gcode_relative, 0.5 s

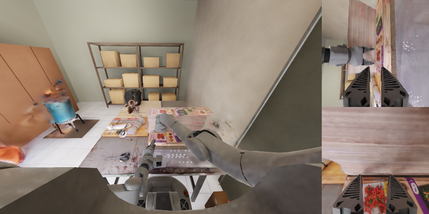R 464 12 74, 60 -1 -80, -1 -100 1, 99. L 281 67 104, 95 -17 -27, -28 0 -96, 41. Base. Camera -237 23 718, 88 -1 -47, -1 -100 1

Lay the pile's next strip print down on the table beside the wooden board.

T1 G91 G1 X-0.8 Y2.1 Z-0.5 A0.3 B0.1 C0.1 S100.0
T2 G91 G1 X14.0 Y-9.0 Z-27.1 A0.2 B-2.3 C-0.2 S41.1
